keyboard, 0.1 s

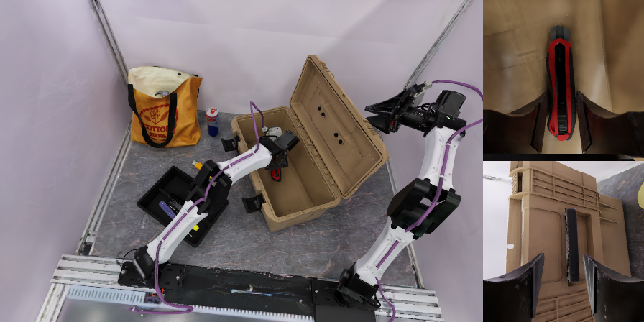R 422 615 591, -72 21 67, 34 94 7, 54. L 162 920 589, 11 82 56, 98 -18 7, 36. Camera 953, 2 84 55, 100 -3 0

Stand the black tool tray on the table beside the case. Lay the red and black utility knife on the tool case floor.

L> x36
